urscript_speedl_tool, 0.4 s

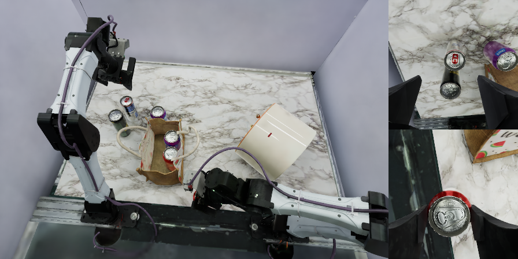R 35 755 151, -67 73 15, 22 0 97, 66. L -274 630 540, 9 91 41, 98 0 -21, 90. Camera 855, 1 88 48, 100 -2 0

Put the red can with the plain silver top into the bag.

speedl(in_tool([0.079, 0.012, -0.107, 0.03, -0.11, -0.01]), a=5) # right
rq_move(185) # right
speedl(in_tool([0.000, 0.000, 0.000, 0.00, 0.00, 0.00]), a=5) # left
rq_move(0) # left
